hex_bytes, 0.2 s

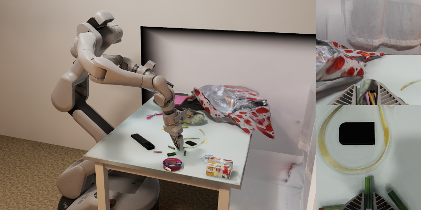R 114 824 1603, 24 94 23, 66 1 -75, 9. L 81 634 2082, 88 36 -33, -35 -1 -94, 26. Camera 845, 0 34 94, 100 0 0

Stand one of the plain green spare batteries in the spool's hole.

7DD7EA8189557ED44FF58800800800800800800C62
